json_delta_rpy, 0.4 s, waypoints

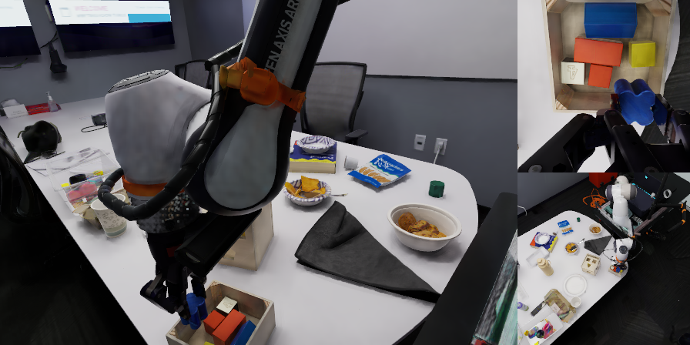R 406 420 109, 1 -1 -100, -31 95 -1, 36. Camera 68 550 483, 68 -60 -42, -68 -73 -8

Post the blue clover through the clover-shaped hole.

{"arm": {"position": {"x": 32.9, "y": -69.0, "z": 73.0}, "rotation": {"roll": 3.7, "pitch": -7.6, "yaw": 2.7}, "grip": 0.01}}
